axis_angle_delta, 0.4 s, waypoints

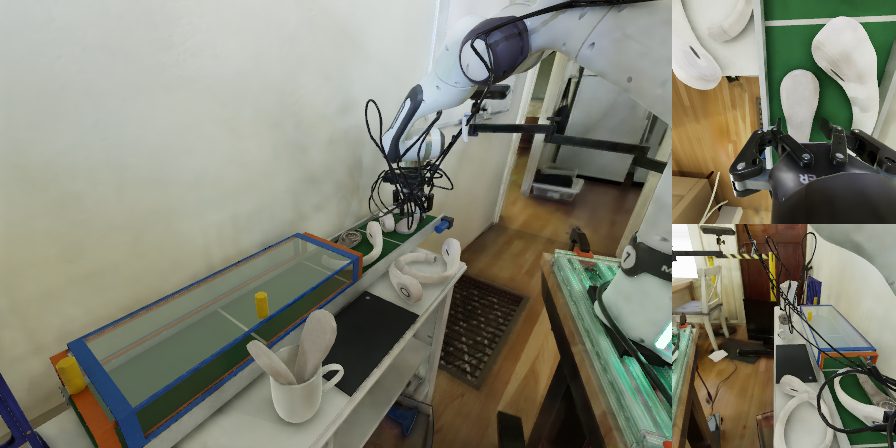R 450 -504 54, -8 2 -100, 95 -30 -8, 71. Camera 318 571 514, 33 -85 -42, -93 -36 0

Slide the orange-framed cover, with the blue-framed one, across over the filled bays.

position: 0.2 0.0 0.0; rotation: -0.28 -0.70 0.65 1.0; gripper: 7.1
